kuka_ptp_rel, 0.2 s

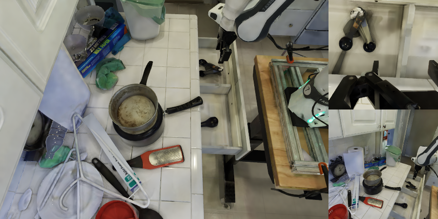R joints -26 4 -5 -158 2 164 -35, 334 -203 58, 1 -1 -100, -9 100 -1, 72. Camera 526 433 755, 3 -46 -89, -100 -7 0

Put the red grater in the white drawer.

PTP_REL {A1 3.76, A2 -4.60, A3 4.04, A4 -1.95, A5 0.53, A6 -2.63, A7 5.78}
GRIP(71.7)
